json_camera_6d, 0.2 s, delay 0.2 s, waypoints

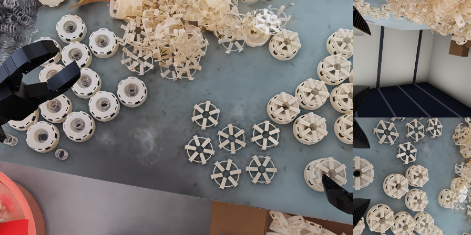R 303 94 632, -27 -31 91, 89 -45 11, 76. L -180 -102 575, 83 -56 0, -17 -25 -95, 76. Camera 745, 0 -23 -97
{"right": {"position": [0.303, 0.094, 0.632], "rotation": [-0.376, -0.839, -0.394, 0.885, -0.451, 0.115], "gripper": 0.076}, "left": {"position": [-0.180, -0.102, 0.575], "rotation": [-0.536, -0.786, 0.308, -0.173, -0.254, -0.951], "gripper": 0.076}}

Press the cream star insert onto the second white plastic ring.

{"right": {"position": [0.301, 0.093, 0.631], "rotation": [-0.377, -0.836, -0.399, 0.883, -0.454, 0.117], "gripper": 0.076}, "left": {"position": [-0.180, -0.102, 0.575], "rotation": [-0.537, -0.785, 0.309, -0.168, -0.259, -0.951], "gripper": 0.076}}
